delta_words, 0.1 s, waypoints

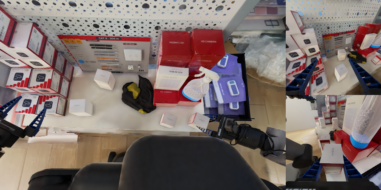R 278 725 77, -86 37 36, 39 0 92, 51. L -396 517 112, 39 25 89, 92 0 -40, 101. Camera 838, 0 96 28, 100 0 0

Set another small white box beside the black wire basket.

R right 8 down 29 away 3 cw 1 close 17
